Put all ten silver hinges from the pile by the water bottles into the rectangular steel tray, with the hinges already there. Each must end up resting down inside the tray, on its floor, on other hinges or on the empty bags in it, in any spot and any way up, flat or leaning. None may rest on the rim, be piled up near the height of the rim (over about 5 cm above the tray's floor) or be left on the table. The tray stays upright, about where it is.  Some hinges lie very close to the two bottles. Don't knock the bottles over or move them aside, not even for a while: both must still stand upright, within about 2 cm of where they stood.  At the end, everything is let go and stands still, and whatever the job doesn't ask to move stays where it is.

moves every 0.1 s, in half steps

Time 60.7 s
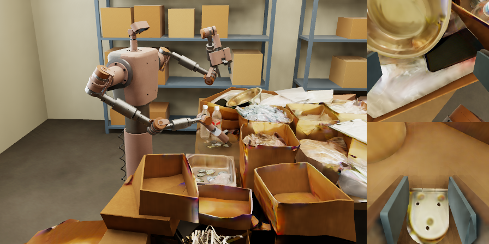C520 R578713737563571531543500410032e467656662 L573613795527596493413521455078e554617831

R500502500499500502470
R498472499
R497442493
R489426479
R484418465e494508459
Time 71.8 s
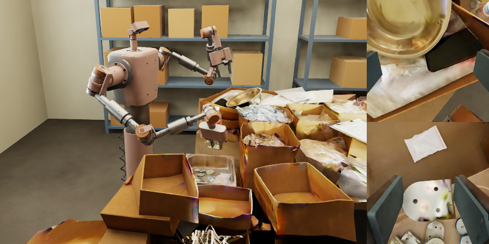C520 R550689660522589539586501448041e460648609 L573613795527596493413521455078e554617831

R406570211477530514490e380508373
R395554242477528514490e383498392
R403534301480522514490e405492421
R435516379488512509490e441494455
R474506454496504502490e474498482
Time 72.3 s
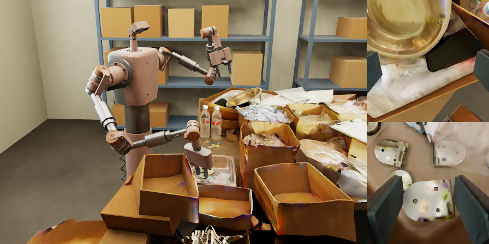C520 R529699609517596520575500434041e437649587 L573613795527596493413521455078e554617831

R495502492
hold
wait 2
R500518500
R500538500
R498546499
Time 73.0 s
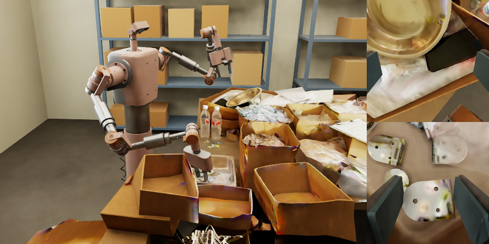C520 R529703609518596521575500434041e436650588 L573613795527596493413521455078e554617831

R498544499
R497536501
R499530502
R500516500500500500514
R500506500500500500512
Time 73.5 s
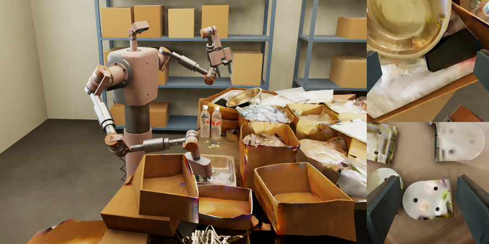C520 R529711609518596521575500434050e435652589 L573613795527596493413521455078e554617831

R500500500500500500507
hold
hold
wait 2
R500466504
R501430510
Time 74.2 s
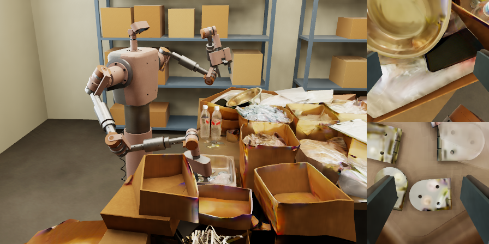C520 R528707610517596520575501434053e436651589 L573613795527596493413521455078e554617831

R508410533
R513406552
R513408564498498499495e548492525
R512410568498498499495e553494532
R515412572
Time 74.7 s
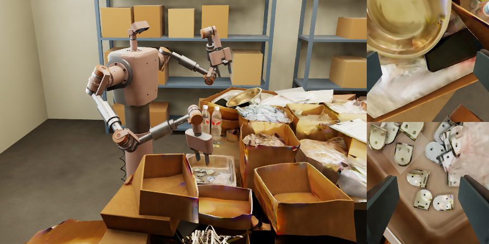C520 R530683624517596520574501433050e446647593 L573613795527596493413521455078e554617831

R516412570
R516410570501498498495
R514410569501498498495
R508446540e539492536
R504484512e514506523
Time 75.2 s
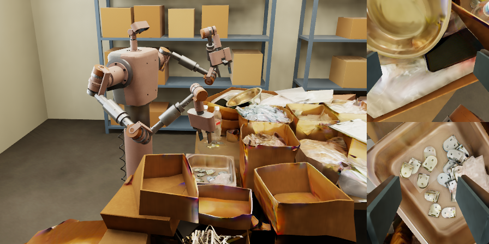C520 R533665639518596521575500434045e459642600 L573613795527596493413521455078e554617831

hold
hold
hold
R508510514e504504509
R531534554502504497500e513518533
R556566609506510494500e521534566
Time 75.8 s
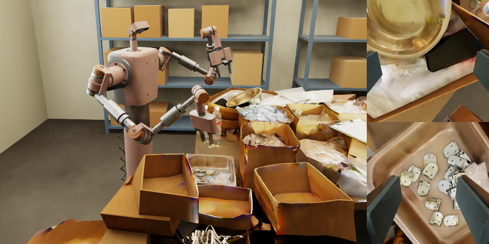C520 R538670646521596521573499431045e461645606 L573613795527596493413521455078e554617831

R568594661509510494500e527546598
R568608705510510492500e525552625
R557608741512510488500e519552642
R539596763512506484500e507548654
R519574769516502482500e495540654
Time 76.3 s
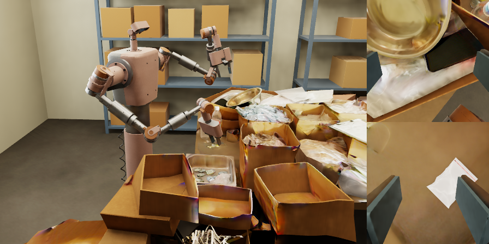C520 R554695703534590528565499424045e465657638 L573613795527596493413521455078e554617831

R499550759516500482500e487528644
R485526729515498483500e483518625
R479508681514496485500e483510597
R482500611510498492500e486504557
R491502541e495502523
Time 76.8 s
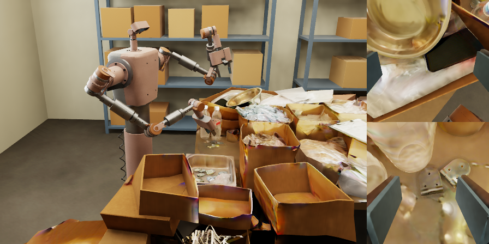C520 R551699748544581539565500424045e462661664 L573613795527596493413521455078e554617831

R500502507
hold
hold
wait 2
R504520498499500502500
R508540495498500503500
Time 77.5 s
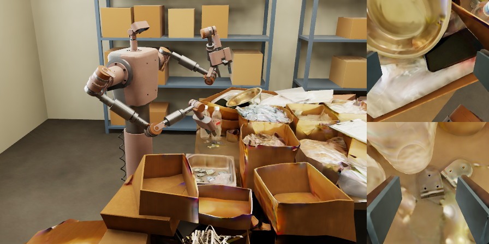C520 R552702748544581538565500424045e462661664 L573613795527596493413521455078e554617831

R508548495495500504500
R507550497495500504500e518486494
R505542499e512490491
R502536497
R500526500
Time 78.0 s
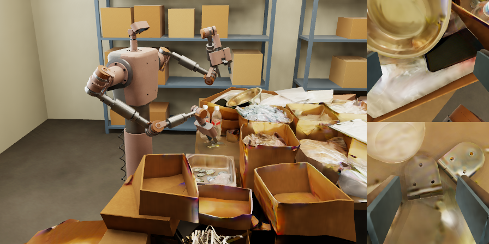C520 R554712748543583536565500424045e463659664 L573613795527596493413521455078e554617831

R499514502
R508506507
R517504515
R512502507498500499460
R508500495497498498460
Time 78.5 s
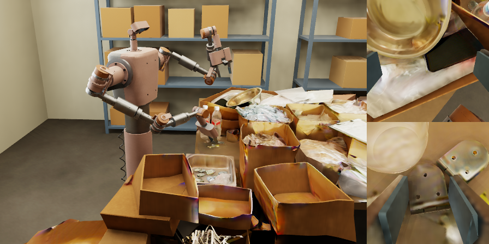C520 R556714750543583537565500424033e470653660 L573613795527596493413521455078e554617831

R499502497499498502468
R498502499499500502468
R501502498500500500468
R499466495
R496430491
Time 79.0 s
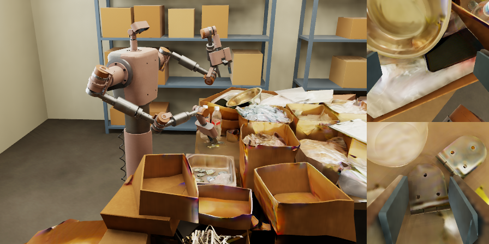C520 R555710749541584536565500424033e471652658 L573613795527596493413521455078e554617831

R494412471e493510481
R491406450e486516473
R485410440
R486412435
R493448461
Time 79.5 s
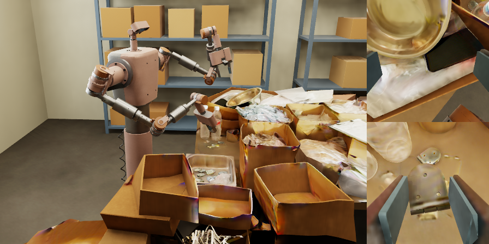C520 R552688736542583536565500424033e471653649 L573613795527596493413521455078e554617831

R499484490
hold
hold
hold
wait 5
R500502481499502502490e499500490
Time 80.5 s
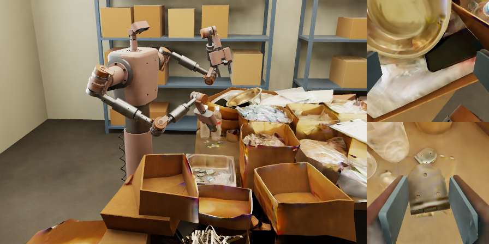C520 R552687735542583536565500424033e471652648 L573613795527596493413521455078e554617831

R501506433496506507490e494504464
R499508371493508512490e486506431
R493508315492512514490e473506397
R479502277490516517490e462504374
R460494254489516519490e449496364
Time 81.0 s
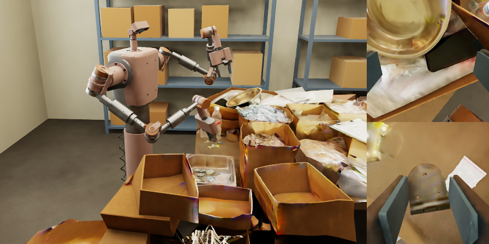C520 R548689693533591526558502418033e465653625 L573613795527596493413521455078e554617831

R442482249490516517490e436492363
R427474254488516516490e427486369
R418468284487512513490e427480385
R419466317488510512490e432478405
R431470367492508509490e444482431
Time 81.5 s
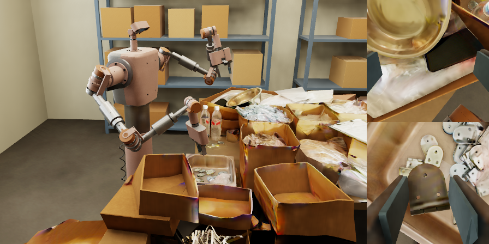C520 R528682638523596513549500413033e449649596 L573613795527596493413521455078e554617831

R457480420494506506490e465488458
R482492468e486494484
R497498493
hold
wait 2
R500524500
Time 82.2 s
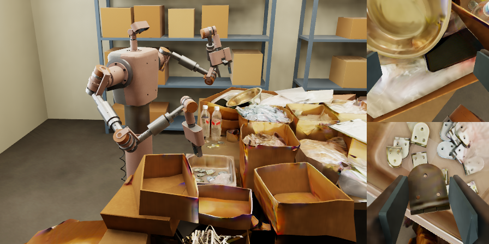C520 R525681632522597511547500412033e444648592 L573613795527596493413521455078e554617831

R500548500
R498560499
R498560499
R497560501
R497560501e477528514
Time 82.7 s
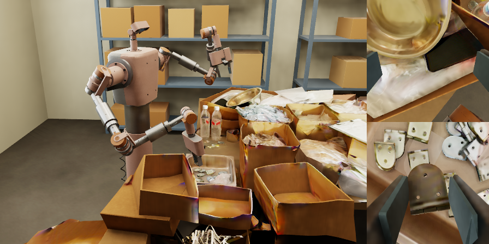C520 R525695632522597511548500412033e439653593 L573613795527596493413521455078e554617831

R498560499e479528515
R498560499
R497550501
R497542501
R499524502500500500515
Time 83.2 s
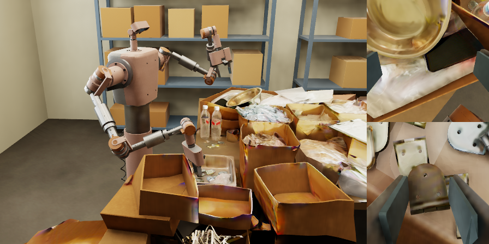C520 R524708632521597511547500412035e435658596 L573613795527596493413521455078e554617831

R500506500500500500515
R500500500500500500508
hold
hold
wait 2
R501474503
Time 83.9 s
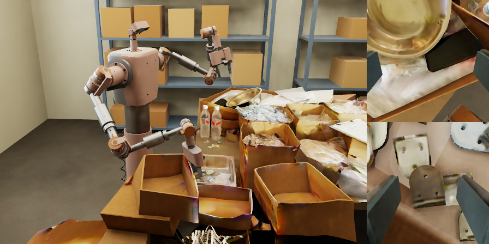C520 R524708632521597511547500412047e435658596 L573613795527596493413521455078e554617831

R501446503
R509428520
R514422534
R519424546
R521426550
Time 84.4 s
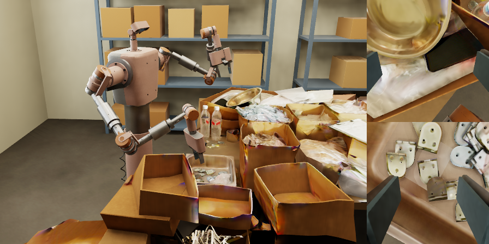C520 R527690639521597511547500412047e445653598 L573613795527596493413521455078e554617831

R521428555500498500493
R521428555501498498493
R514458532e533494530
R505486510e512504519
hold
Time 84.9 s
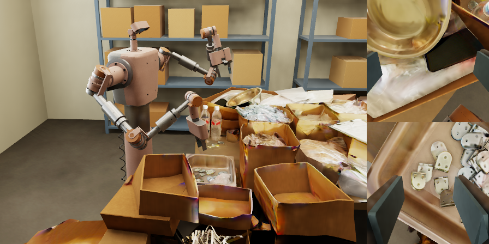C520 R530679648522597512548500412041e455651604 L573613795527596493413521455078e554617831

hold
hold
R509504512503498499500e505500508
R532514548507492497500e517506526
R560528597514482492500e527512552
R579538644522476487500e534518575
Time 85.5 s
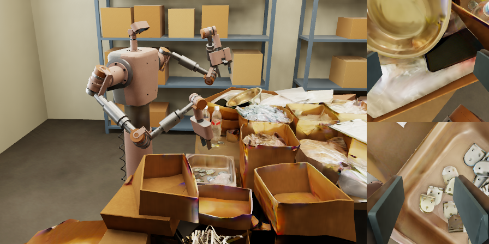C520 R539682661525595521556504417041e459652612 L573613795527596493413521455078e554617831

R586544678525474485500e538520596
R587548703525472482500e539518613
R580550719523472481500e536514622
R565546720520476479500e527508624
R551540713518478478500e520506622
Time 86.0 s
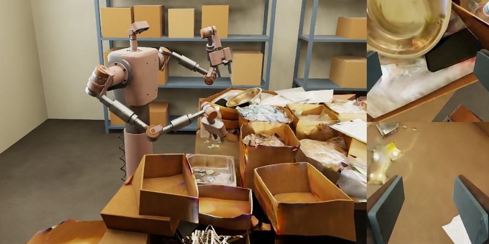C520 R561694714534582546575506434041e467655640 L573613795527596493413521455078e554617831

R533534696515480479500e512500615
R519528661510486483500e505498596
R510518623506490487500e501496575
R503510572502494492500e501496545
R498504529e500500516
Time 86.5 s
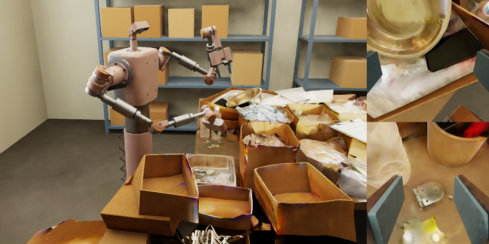C520 R564699746538574555582500443041e468655660 L573613795527596493413521455078e554617831

R499502506
hold
hold
hold
R506518506500500500460
R509538512501500498460
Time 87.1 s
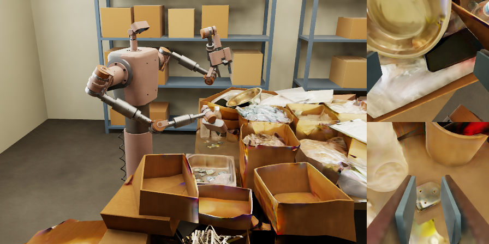C520 R565700746538574555582500443020e468655660 L573613795527596493413521455078e554617831

R509548512500500500481
R506548513
R503542507
R502536501
R500524500
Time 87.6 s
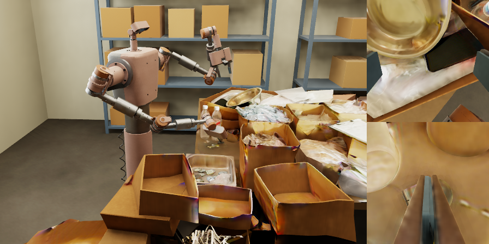C520 R567712749538574556582500443000e470653661 L573613795527596493413521455078e554617831

R499514497
R488508493
R478504487
R471502482
R469502481
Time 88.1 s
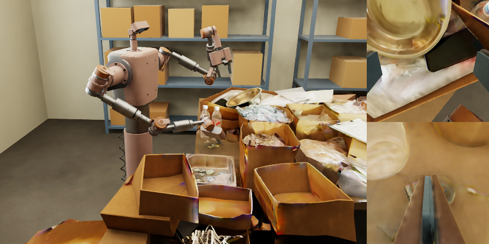C520 R563712747539573556582500443000e468656657 L573613795527596493413521455078e554617831

R471502482e471528482
R474502484e472528488
R486484492502500501540
R495468497502500501540
R501456498500500500527
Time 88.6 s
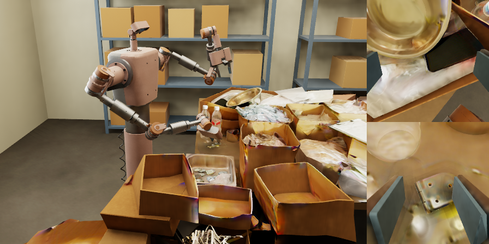C520 R558709745538574556582501443041e465659653 L573613795527596493413521455078e554617831

R504446500498500499505
R505450503
R505456503
R502476501
R500492500
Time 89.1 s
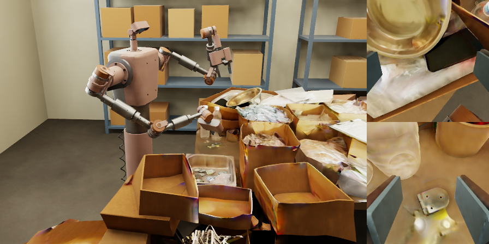C520 R559699745538574556582500443044e468656652 L573613795527596493413521455078e554617831

hold
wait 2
R505520503500484500509
R511540505499468502509
R512546503500468504500
R512544500498472503500
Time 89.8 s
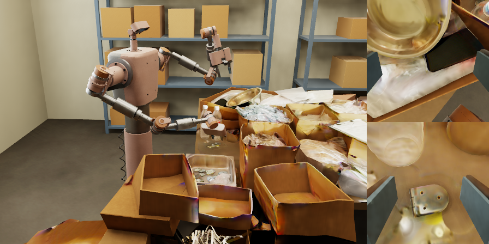C520 R561707745526575561593498463053e471652656 L573613795527596493413521455078e554617831

R507540504498486503500
R503540502
R501526503
R500516500
R501506498500500500460
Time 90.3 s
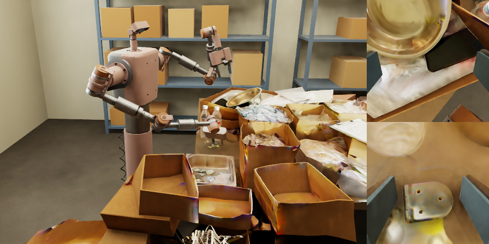C520 R561713745523575562594500466053e473650660 L573613795527596493413521455078e554617831

R500500500500500500460
R500500500500500500460
R497506501500498500475
R500504500
hold
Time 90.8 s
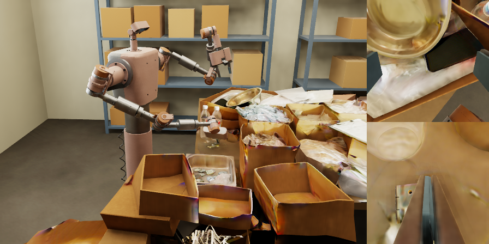C520 R562712746523574563594500466000e473649660 L573613795527596493413521455078e554617831

hold
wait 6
R499472497
R499446495
R499428478
R498420464
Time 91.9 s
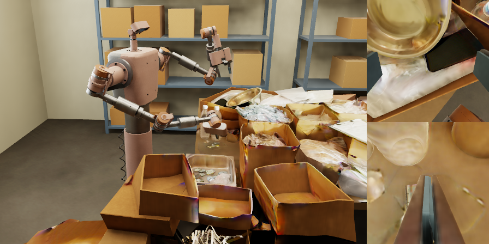C520 R560703743521575562594501466000e474649654 L573613795527596493413521455078e554617831

R499422452e500500451
R497424447e499500452
R501452468
R503484490
R503496499
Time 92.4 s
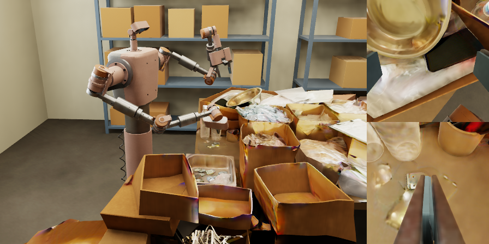C520 R560691734522575562594500466000e475648646 L573613795527596493413521455078e554617831

R501496503
R501496503
R501496503
hold
R499512521500500500540
R498524534500500500540
R494526536500500500536
R495520527500500500514
R496516521
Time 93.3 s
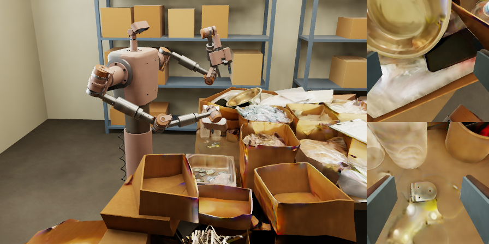C520 R560696741522575562594500466053e474649651 L573613795527596493413521455078e554617831

R499512518
R498510515
R499510513
R499510513
R499508513
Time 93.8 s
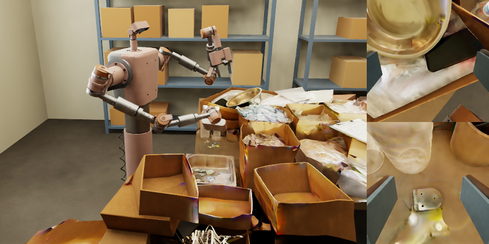C520 R559699745522575562594500466053e474649654 L573613795527596493413521455078e554617831

R497508512
R498506508
R500502504
R502500501
hold
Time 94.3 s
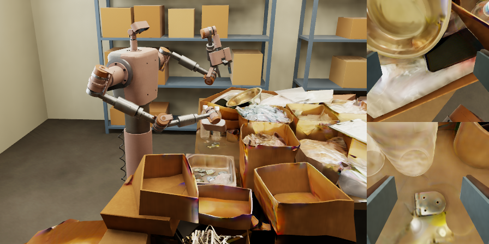C520 R559700746522575562594501466053e474649656 L573613795527596493413521455078e554617831

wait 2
R502520501
R502542504
R501550503
R502550501
R501542503
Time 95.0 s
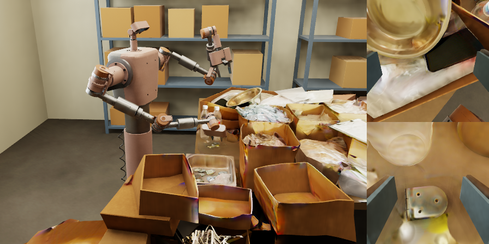C520 R560710747522575562594500466053e472651659 L573613795527596493413521455078e554617831

R499536502
R499524502
R498514499
R500506500498500499460
R500504500498500499460
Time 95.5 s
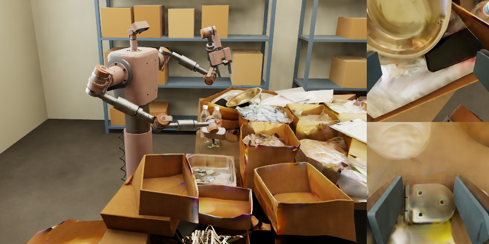C520 R560713747523575562594499466041e472651661 L573613795527596493413521455078e554617831

R498502499499498502460
R498502499499500502460
R499502497500500500460e496504502
R499474495
R498442496
